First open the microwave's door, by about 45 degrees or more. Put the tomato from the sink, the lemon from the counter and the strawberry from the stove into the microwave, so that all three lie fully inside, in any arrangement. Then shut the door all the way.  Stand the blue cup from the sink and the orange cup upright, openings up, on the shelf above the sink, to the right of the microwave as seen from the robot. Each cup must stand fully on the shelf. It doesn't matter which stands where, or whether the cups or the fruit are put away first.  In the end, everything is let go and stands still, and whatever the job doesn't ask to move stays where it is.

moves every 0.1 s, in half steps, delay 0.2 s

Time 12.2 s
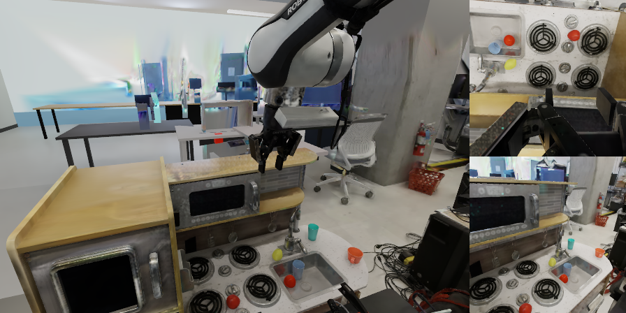C520 R525562384492599513409498458050e576468268

R498560571509508501500
R502546557506506500500
R499550562506506500500
R496550572508506499500
R494554581508506499500
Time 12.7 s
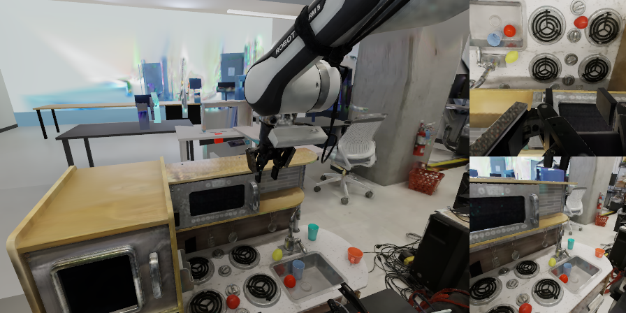C520 R524571392491598516408498461050e573468277

R494542566506506500500
R494546570506506500500
R491548576506506500500
R493542569506506500500
R491544569504504499500
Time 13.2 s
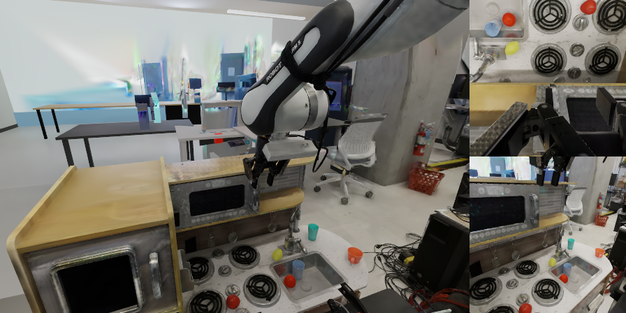C520 R522581403491598520407499463050e569471289

R490544572504504499500
R489540570504504499500
R490538565504504499500
R492532558
R493526551
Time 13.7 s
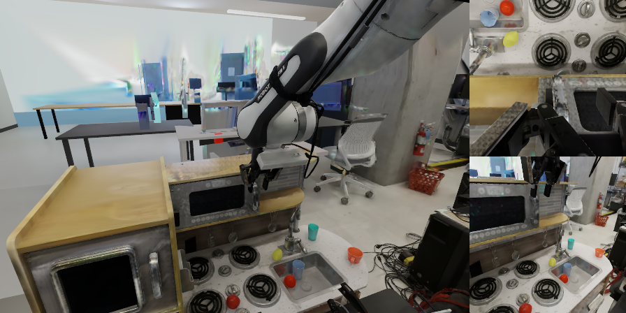C520 R520589411491597521407499464050e566474298

R497514539
R500504530
R504498522
R504496518
R505496515504502499484
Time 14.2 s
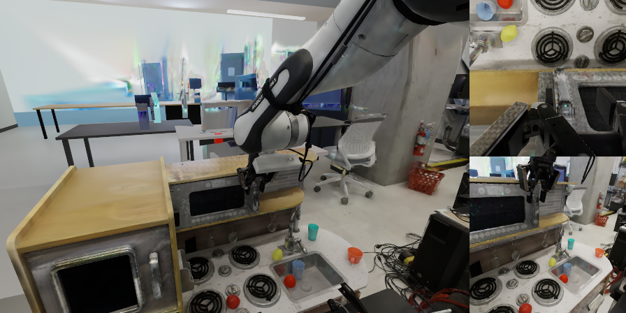C520 R519593416491597521407499465050e564477303

R507496512504502499484
R505498509504502499478
R504500505502502499488
R500500500502500499481
R495500498500500500489
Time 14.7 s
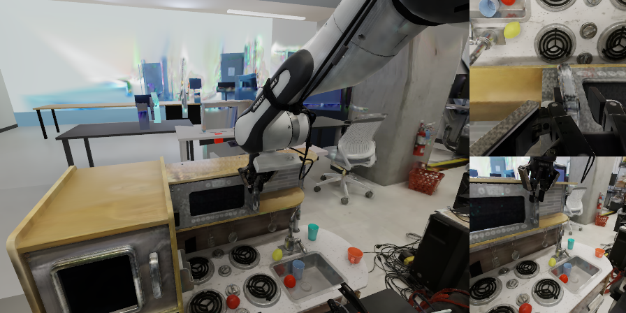C520 R520592417492597523406500466025e564477304

R496502489498504501477
R497502480498508501478
R499502462496516499478
R503502444493522498478
R504502413489530498490
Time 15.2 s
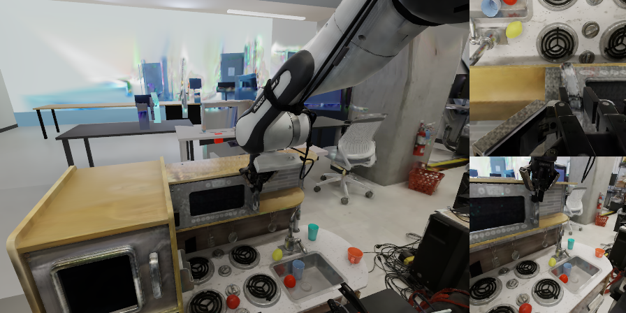C520 R520592417493597523405500468022e564477303

R507502387484538497490
R504502390487532498490
R499502381485534499490
R494502374485536501490
R493502381485532501490
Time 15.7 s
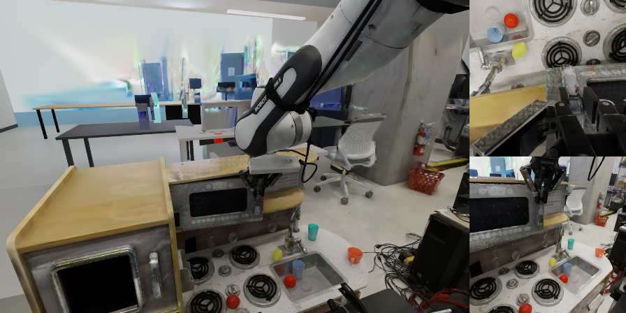C520 R522592406498598518401500489022e565474297

R484502376485534501490
R479502372485536501490
R478502380485532501490
R468502378486534503490
R463504375486534503490
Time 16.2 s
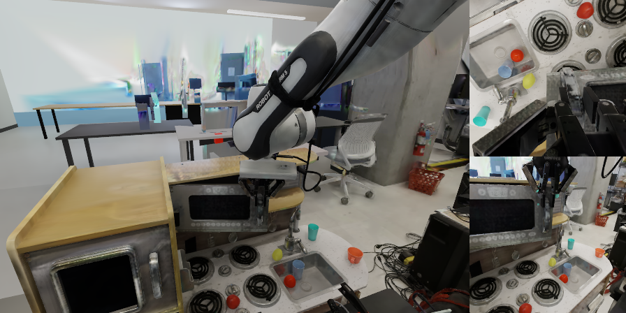C520 R521592390502599512401500512022e567471289

R462504384487530505490
R453504383485532505490
R445504379484536508490
R447504390486532507490
R438504389486534509490
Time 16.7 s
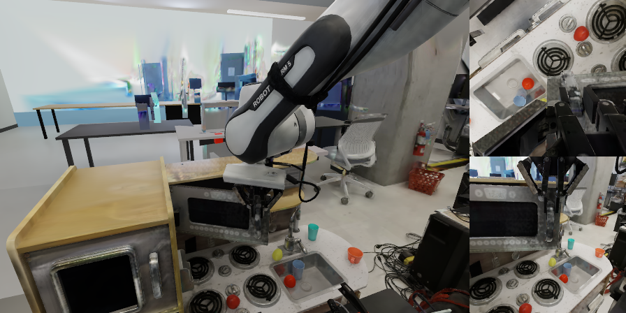C520 R517592377503600506405501532022e568470283

R432504391487534511490
R436504400487530511490
R435504409489528510490
R439504420491524510490
R442504428493520509490
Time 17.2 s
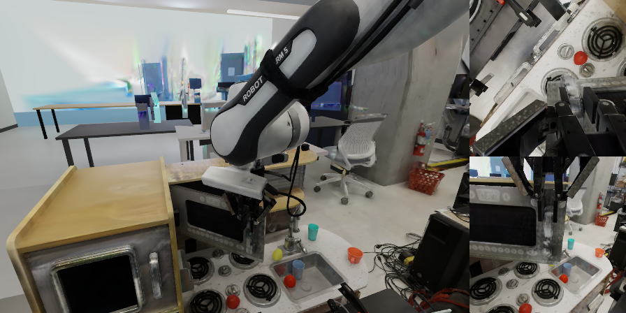C520 R510592363501600499414502552022e569469278

R452504445495514508490
R456504450496510508490
R458504456496508508490
R459504458496508508490
R460504459496508508490
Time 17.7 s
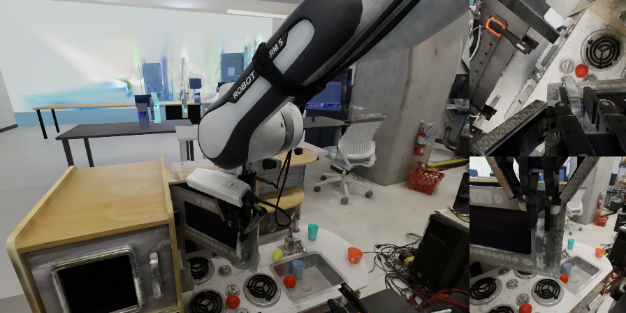C520 R505592356500600497421502561022e569468276

R465504464498504507490
R466504466498504507490
R466504466498504507490
R464504464498506507490
R467504467498504507490
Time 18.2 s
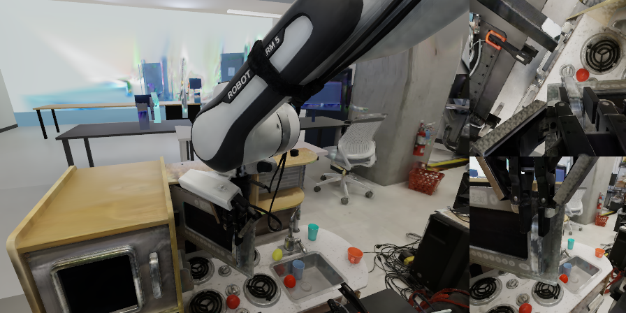C520 R502591353500600497424502565022e569468275

R471504472498502507490
R474504475498500507490
R477504479498498507490
R477504479498498507490
R478504480498498507490
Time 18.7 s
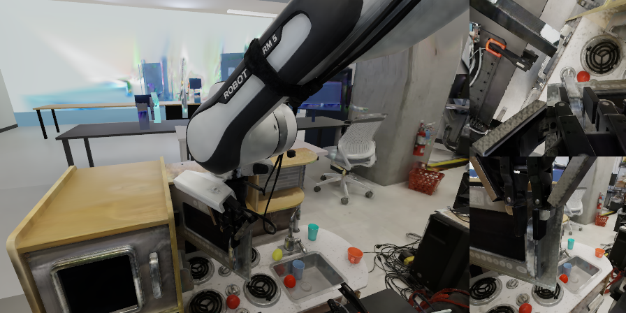C520 R500591352499600497426502568022e569468274

R480504480498498507490
R480504480498498507490
R480504480498498507490
R480504480498498507524
R480504480498498507524
R480504480498498507524
R485504478498498505515
R493478481497498503505
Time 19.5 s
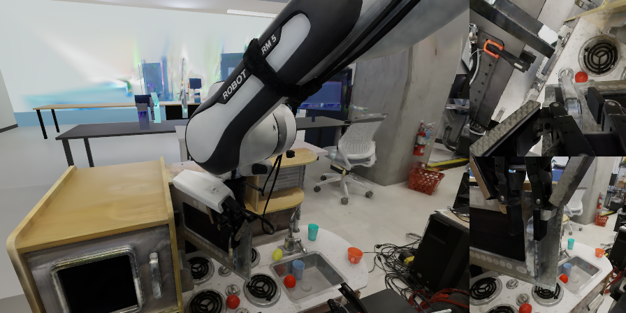C520 R499591351498600497426500568041e569468274

R500452487
R507430495
R512414498500496500500
R528398511507496495500
R542388523512496493500
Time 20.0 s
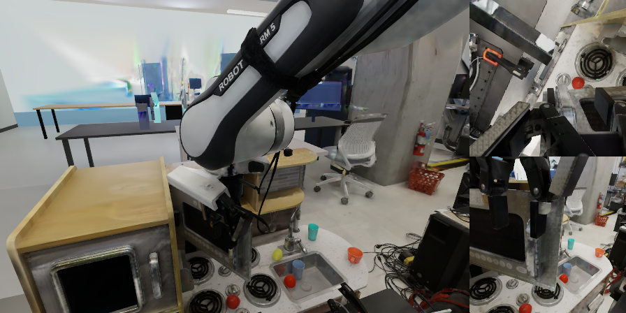C520 R496586350496600497426499568046e570468271

R561390537518496491500
R572396546521496488500
R582428555520496486500
R587456562520494484500
R586494566517494483522
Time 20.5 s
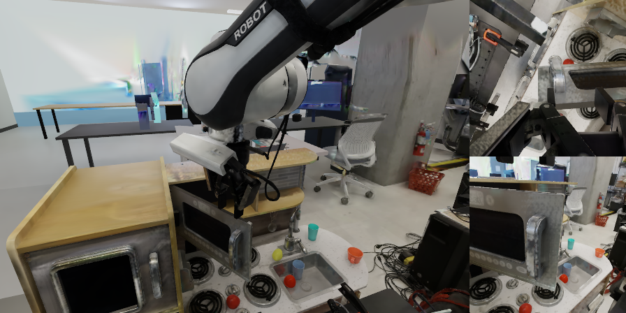C520 R503569357499600509425493566046e575468264

R585522569515494484522
R579540571515494484518
R560536553510494488509
R553544551509494488500
R552548555509492488500
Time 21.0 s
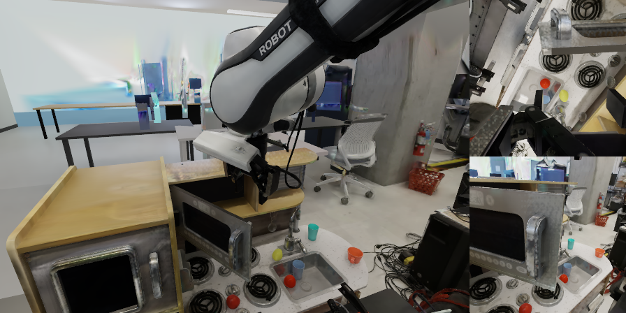C520 R514572368506598518423493564068e576468264

R559556563510492488500
R551546552509494490500
R551552552507496491500
R550556554509496488500
R554562559509496488500
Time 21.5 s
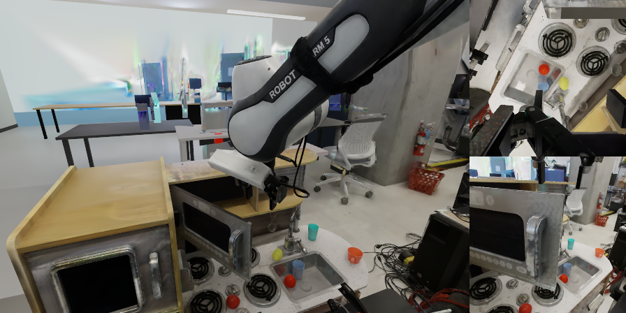C520 R521581375509597523421493561068e573468270

R545550547507498491500
R546556549507498491500
R547558553507498491500
R551566558509498490500
R543552548507500491500
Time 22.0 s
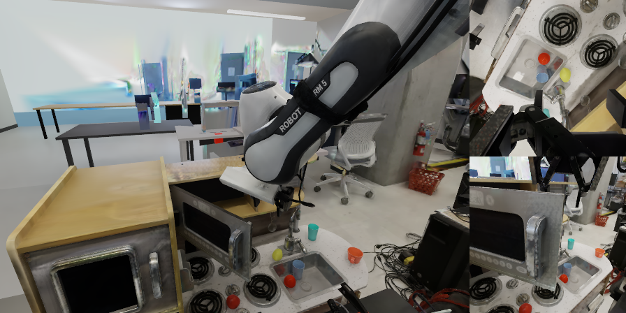C520 R527591383513595528419495558068e570469279

R542556551507500491500
R540558558507498491500
R544564567509498490500
R537552559507498491500
R537558561507498491500
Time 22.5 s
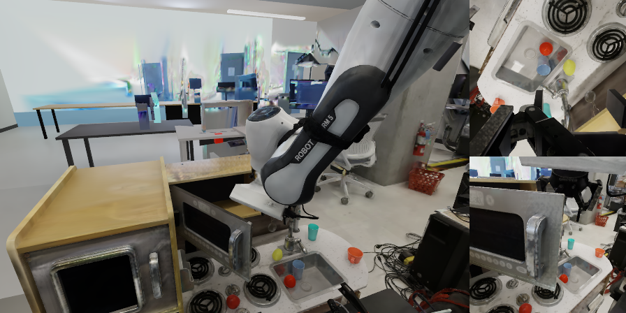C520 R533602390517593532417496556068e569471289

R537560565507498491500
R539568571509498490500
R533556562508498493500
R532560563508496493500
R531564567510496492500
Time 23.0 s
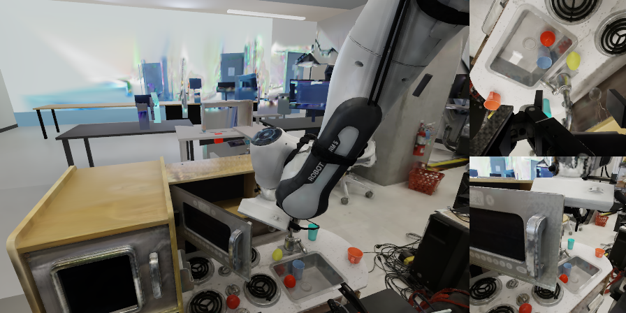C520 R539614397520591535416498554068e566476301

R535572572510494492500
R529558562508496493500
R523564562508496493500
R520566565510494492500
R520574572512492491500
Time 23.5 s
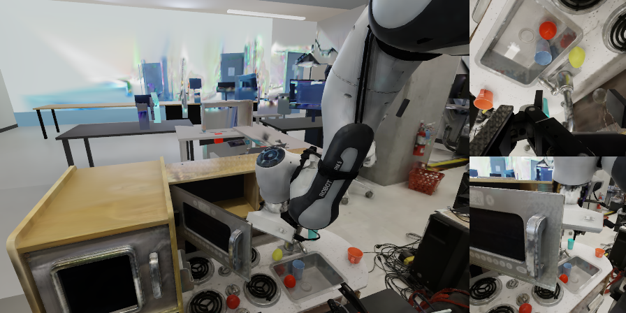C520 R543625405521590538414499551068e564483313

R518560561510494492500
R512568562510492492500
R507572566510490492500
R504578569512488491500
R505564560511490494500
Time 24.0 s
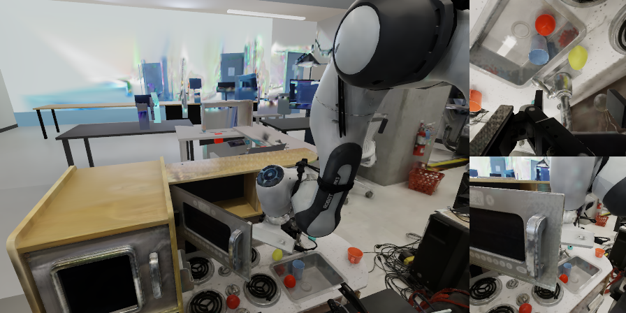C520 R544639413522587543412500547068e560494324

R503568561509490495500
R503572565509488495500
R501576568511488494500
R502562559509490495500
R504558556509492497500
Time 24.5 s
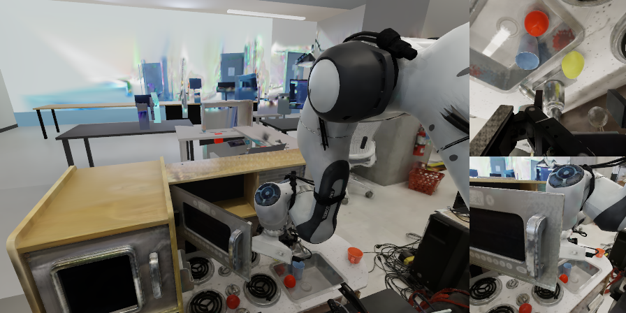C520 R543652419522586547409500541068e556505332

R505550554509492497500
R508544550509492497500
R509538548508492497500
R510528539506494498500
R511522536506496498500
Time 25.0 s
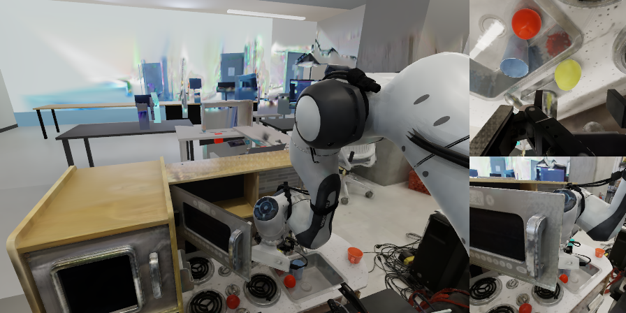C520 R543661424521585549408500538068e554514337

R512518534506496498500
R514516533506496498500
R516516532
R517516530
R517516530
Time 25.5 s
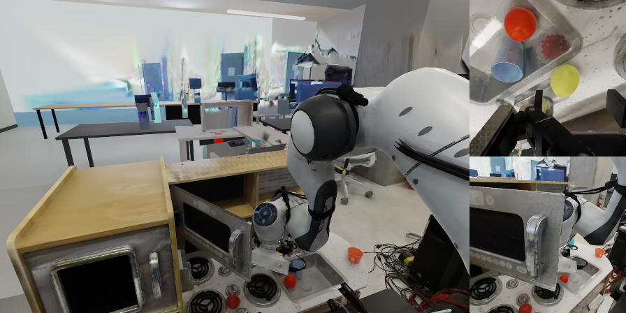C520 R542665426520584550407500537068e553519339

R517512528
R516506526
R515502524
R516500522
R516498520
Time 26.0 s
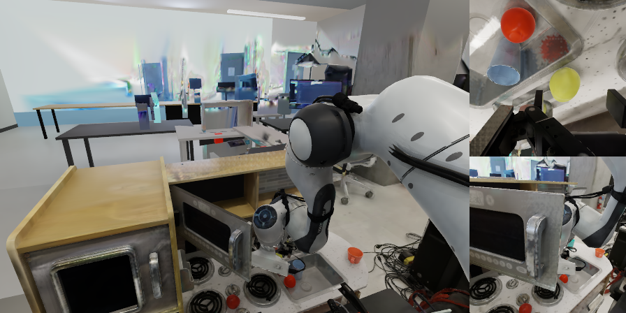C520 R542667428520584551407500537068e553522340

R516498520
R514498516
R510500511
R504500505
hold
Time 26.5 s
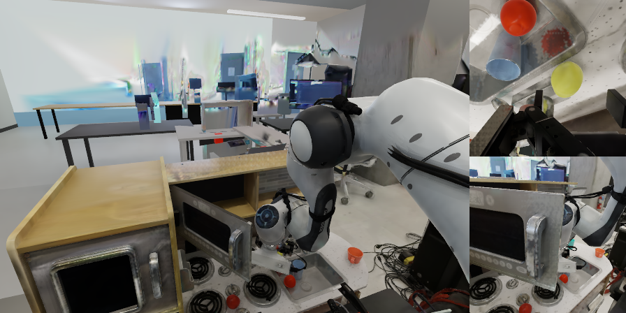C520 R545667430520583552407500536068e554522340

hold
hold
hold
hold
hold
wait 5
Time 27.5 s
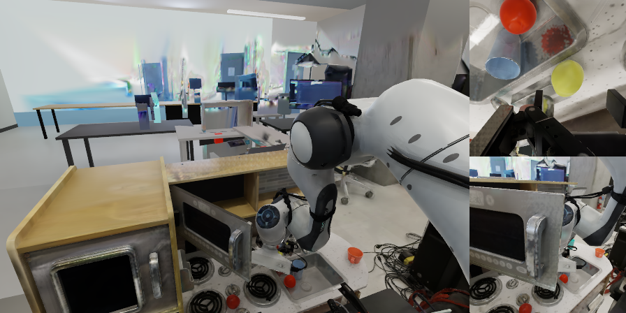C520 R544667430520583552407500536068e554523341

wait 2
R507516508
R511532517
R513546523
R515554529
R515554529
R513550529
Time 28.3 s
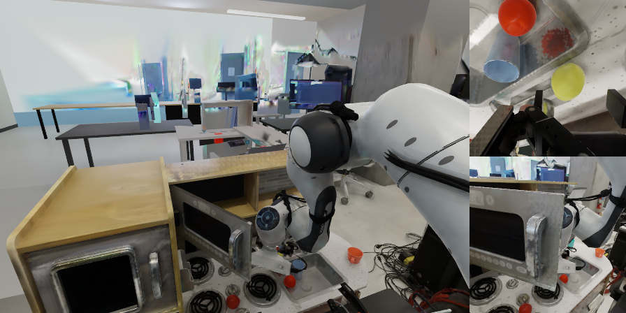C520 R545671431520583552407500536068e554526341

R510542526
R506536523
R502524518
R501516515
R500510511
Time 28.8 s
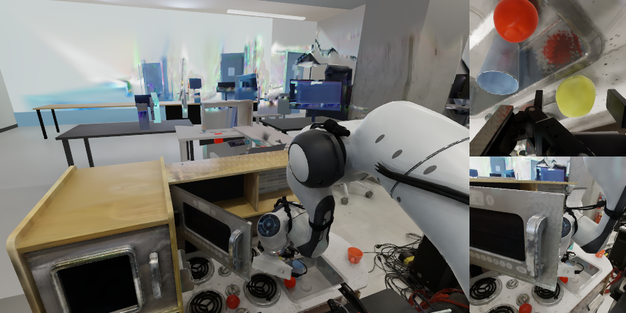C520 R547677435521582553407501536068e555533344

R501508508
R500508506
R501508504
R501508502
R500506500
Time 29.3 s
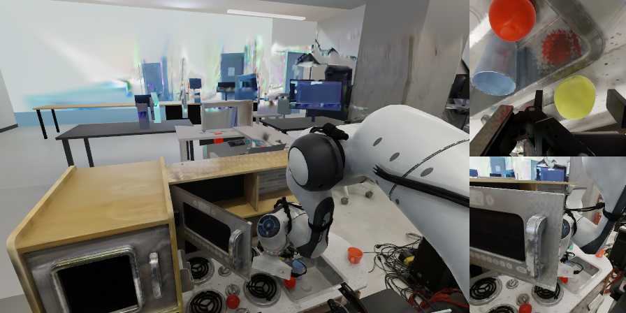C520 R547678436521582553407500536068e555534344

R498504501498500501460
R498500501500500500460
R497498499500500500460
R497498499500500500460
R499498498499500498460
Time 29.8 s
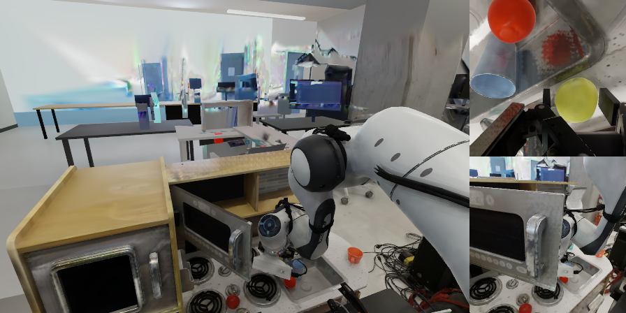C520 R547679436520583552407500536044e556535344

R499498498499500498461
R500478494498498501461
R499458492498494501461
R496432482492486503490
R496410472489480504490
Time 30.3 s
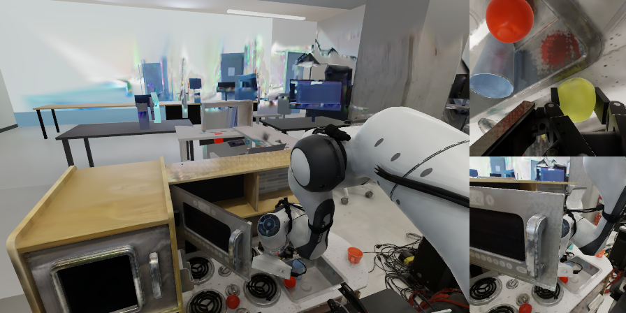C520 R545678436519583552406500534039e557532344

R494394453483470506490
R494386436477464506490
R484380423479458506490
R477376413481454507490
R462368403488450507490
